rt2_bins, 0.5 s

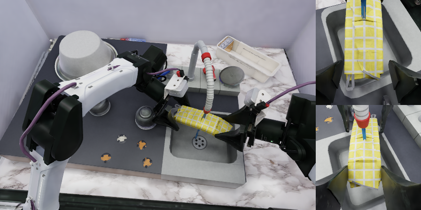R 255 -182 168, 42 85 -32, 90 -44 -1, 57. L 310 -68 133, -45 -82 -37, -89 46 7, 81. Camera 3 1 695, 52 1 -85, 1 -100 0

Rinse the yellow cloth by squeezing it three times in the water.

0 128 128 128 128 128 128 207 128 128 128 128 129 127 21
